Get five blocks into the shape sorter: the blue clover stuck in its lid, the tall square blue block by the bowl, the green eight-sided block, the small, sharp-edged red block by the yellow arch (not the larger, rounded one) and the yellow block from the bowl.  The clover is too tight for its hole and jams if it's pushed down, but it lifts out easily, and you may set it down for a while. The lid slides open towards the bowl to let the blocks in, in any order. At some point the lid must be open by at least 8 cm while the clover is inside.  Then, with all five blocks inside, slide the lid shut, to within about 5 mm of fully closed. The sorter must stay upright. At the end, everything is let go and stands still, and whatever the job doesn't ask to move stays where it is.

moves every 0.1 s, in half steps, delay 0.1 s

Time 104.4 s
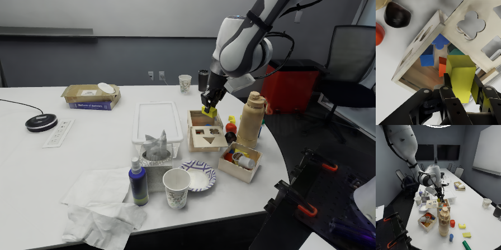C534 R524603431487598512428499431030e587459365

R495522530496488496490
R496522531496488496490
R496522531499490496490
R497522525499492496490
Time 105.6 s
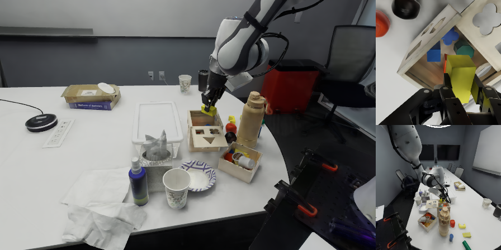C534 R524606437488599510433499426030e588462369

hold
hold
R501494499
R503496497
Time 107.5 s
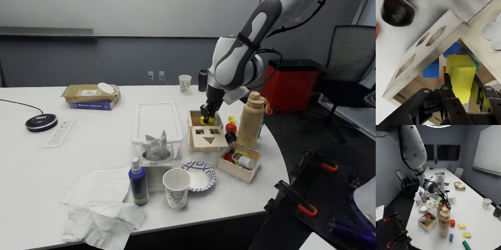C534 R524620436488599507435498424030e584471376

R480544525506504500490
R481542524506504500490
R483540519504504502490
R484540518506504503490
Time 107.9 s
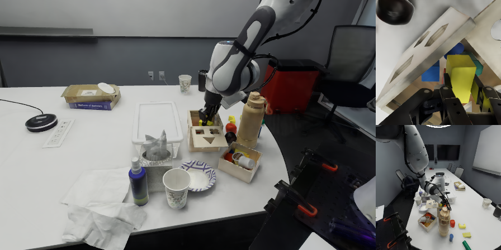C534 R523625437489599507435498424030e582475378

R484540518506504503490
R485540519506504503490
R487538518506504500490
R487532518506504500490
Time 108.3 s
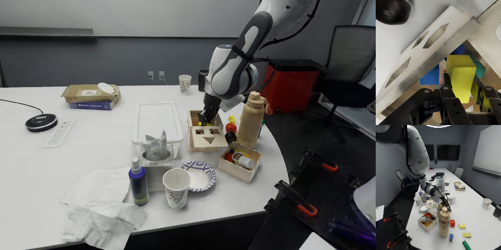C534 R522627437488599507435498424030e581478379

R487526518506504500490
R487520515504504502490
R487518515504504502490
R490516515504504502490
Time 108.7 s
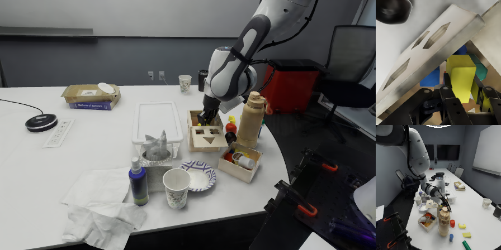C534 R522629437489599507435498424030e580479379

R490518513504504502490
R491516511504504502490
R493514507
R496508504
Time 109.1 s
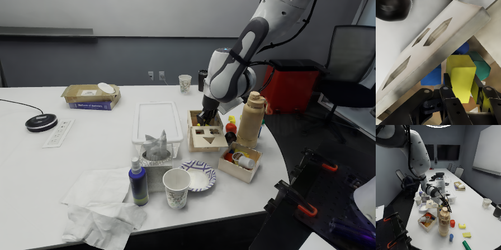C534 R521631439488599509434499425030e579481380

R497502503
R500496503
R501494501
R503496500
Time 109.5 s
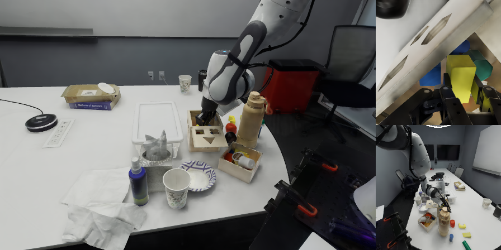C534 R520632439488599510434499425030e578482380

R503496497
R503496497
R503496497
R503496497
R503496497
R503496497
R506496494500500500514
R509494492500500500511
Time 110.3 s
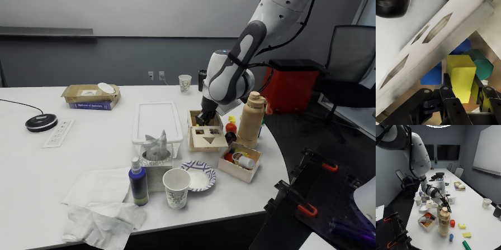C534 R520632440488599510434499425030e578482380

R513478485500500500511
R517460481
R519424479499500499500
R522394479497500497500
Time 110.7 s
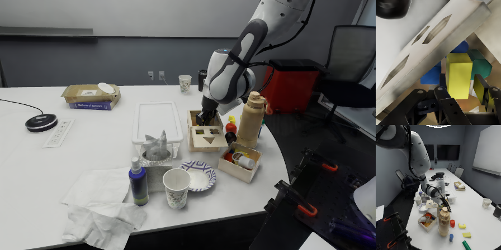C534 R521630439488599510434500425041e579480379

R518364475492504491500
R515346469488506487500
R513376438486518488500
R512416408487528493500
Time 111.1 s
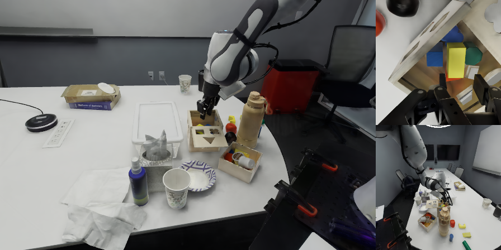C534 R522613439492599509432501426041e583469373

R512460397489532494500
R512494386490536496500
R512506386490538496500
R512506400493536498500
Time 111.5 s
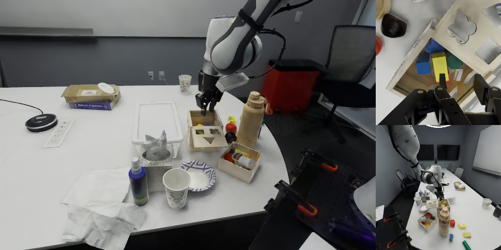C534 R522606427496600506422501437041e584461365

R511504401494538500500
R511500401496540501500
R512498411497538500500
R511498407497538500500
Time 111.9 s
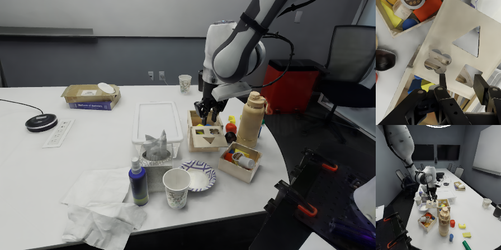C534 R522608415499600504413501450041e582459360

R511498404496540501500
R509498408497538503500
R511500404497538503500
R512502403496540501500
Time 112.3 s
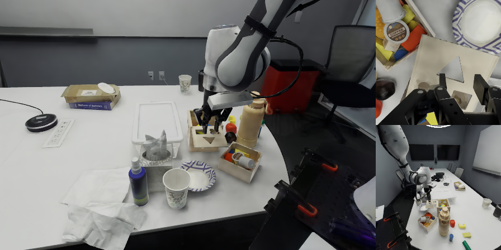C534 R523609402500600502406501467041e581456354

R512502408496538501500
R510522421497534503500
R510542432499530501500
R510550446499524501500
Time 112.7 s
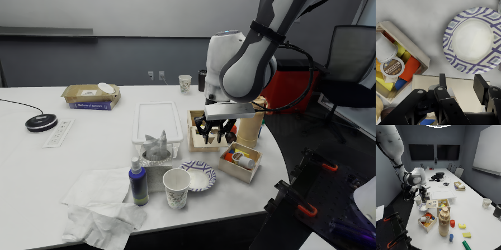C534 R523611389501600500401501484041e579455349

R506564486499516501500
R501576521499510501500
R499562562499506501500
R491546589
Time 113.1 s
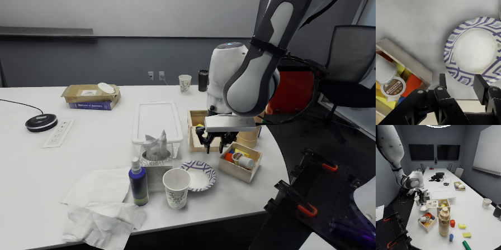C534 R525618384501600500400501493041e575458350

R485530580
R485518586
R485514586
R487512568
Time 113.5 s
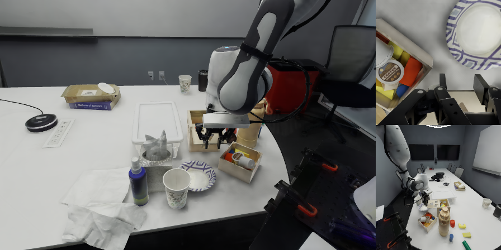C534 R525621396500600501400500495041e574462356

R488512572
R489514569
R489514566
R489514549
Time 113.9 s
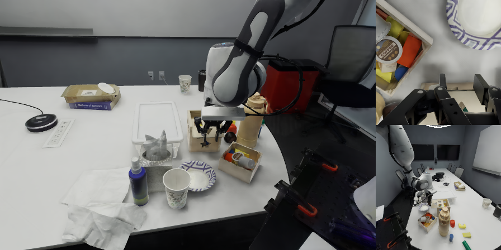C534 R524621406500600501400500495041e574464360

R491514542
R491514537
R491514534
R491514531
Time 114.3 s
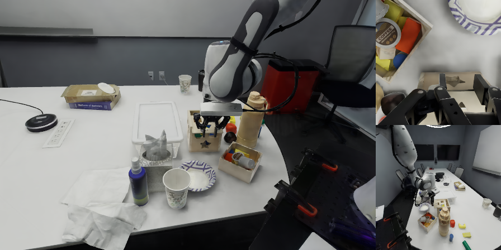C534 R524621412500600502400500495041e574466363

R491514528
R491514525
R492514524
R492514524
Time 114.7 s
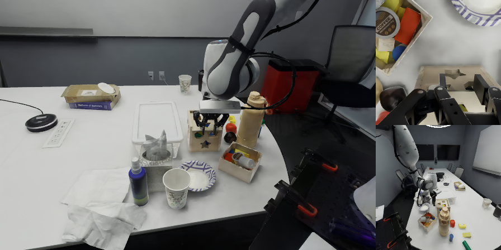C534 R523621416500600502400500495041e575467364

R493512518
R493512513
R493512507
R493512504
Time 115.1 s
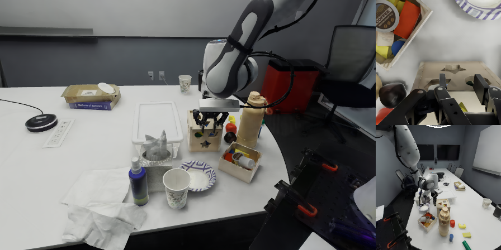C534 R523621418500600502400500495041e575468365

R494512503
R494512503
R494510500
R496506498
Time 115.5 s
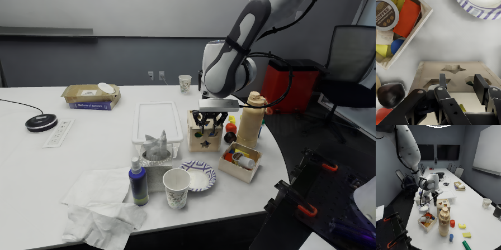C534 R523622419500600500400500494041e574469366

hold
hold
R500496497
R501496499
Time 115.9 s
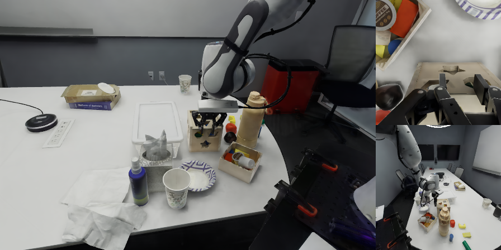C534 R522624419500600499400500494041e574470367

R501496499
R501496499
R501496499
R501496499
R501496499
R501496499
R503486492500500500540
R503474483500500500540
R503446480500502500540
R505420476501502499535
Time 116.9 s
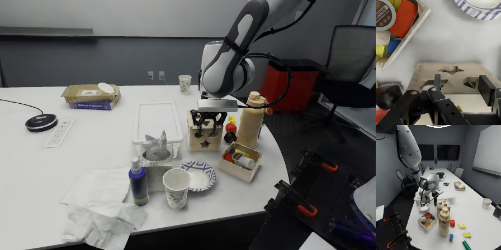C534 R522623419500600499400500494057e575469366

R509390483501502499526
R509368489501502499518
R511356495501502499509
R514352497
